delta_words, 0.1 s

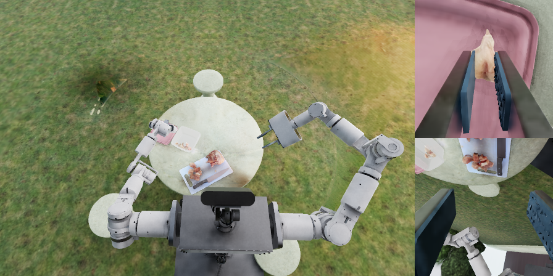R 269 1011 550, -68 72 -11, 40 24 -89, 51. L -300 1300 813, 6 90 43, 98 3 -20, 13. Camera 1355, -2 87 50, 100 2 0

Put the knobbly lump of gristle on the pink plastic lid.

R right 0 close 1 L left 2 down 1 tipaway 1 close 13
